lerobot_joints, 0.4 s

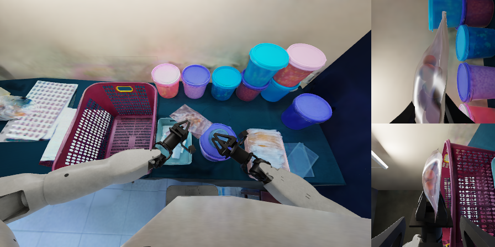R joints 22 -52 29 126 -117 -5 12, 358 -69 352, 64 77 -1, 0 0 -100, 59. L joints 28 60 -80 -122 -40 27 -23, 430 46 354, 76 -65 0, -1 -1 -100, 24. Torso joints -94. Base. Head 0 63. Camera 160 59 894, 44 0 -90, 0 -100 0
{"right_j1.pos": 21.9, "right_j2.pos": -51.6, "right_j3.pos": 28.6, "right_j4.pos": 126.1, "right_j5.pos": -116.7, "right_j6.pos": -4.7, "right_j7.pos": 11.8, "right_grip.pos": 66, "left_j1.pos": 27.9, "left_j2.pos": 59.8, "left_j3.pos": -80.2, "left_j4.pos": -121.6, "left_j5.pos": -40.5, "left_j6.pos": 26.5, "left_j7.pos": -22.7, "left_grip.pos": 26, "t1.pos": -94.3, "forward.pos": 0.0, "left.pos": 0.0, "turn_left.pos": 0.0, "pan.pos": 0.0, "tilt.pos": 63.2}

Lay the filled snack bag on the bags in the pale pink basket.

{"right_j1.pos": 15.1, "right_j2.pos": -45.1, "right_j3.pos": 32.4, "right_j4.pos": 123.5, "right_j5.pos": -115.4, "right_j6.pos": -5.4, "right_j7.pos": 5.9, "right_grip.pos": 66, "left_j1.pos": 27.9, "left_j2.pos": 59.9, "left_j3.pos": -80.2, "left_j4.pos": -121.6, "left_j5.pos": -40.5, "left_j6.pos": 26.6, "left_j7.pos": -22.7, "left_grip.pos": 18, "t1.pos": -94.3, "forward.pos": 0.0, "left.pos": 0.0, "turn_left.pos": 0.0, "pan.pos": 0.0, "tilt.pos": 63.2}
